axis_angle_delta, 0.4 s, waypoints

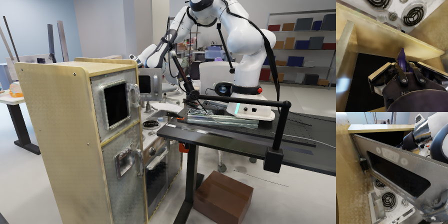R 722 111 282, 64 38 -66, -51 86 0, 25. Camera -58 940 523, 43 -83 -36, -89 -46 -1

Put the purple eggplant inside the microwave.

position: -0.3 -0.1 0.3; gripper: 4.6
